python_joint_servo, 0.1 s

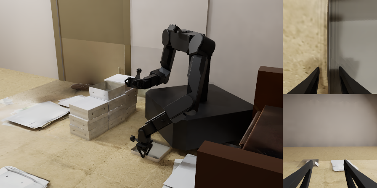R joints 0 23 34 -106 -19 1 -20, 376 -57 415, 73 57 38, 61 -79 1, 58. L joints 27 -24 -57 51 26 -24 -52, 374 226 21, 0 0 -100, -80 -60 -1, 35. Camera 905 1623 972, -32 -88 -34, -94 34 0
right.servo_j([0.008, 0.409, 0.589, -1.855, -0.329, 0.013, -0.346])
right.gripper.move(0.058)
left.servo_j([0.465, -0.423, -0.998, 0.883, 0.459, -0.416, -0.902])
left.gripper.move(0.035)

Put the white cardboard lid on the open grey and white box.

left.gripper.move(0.000)
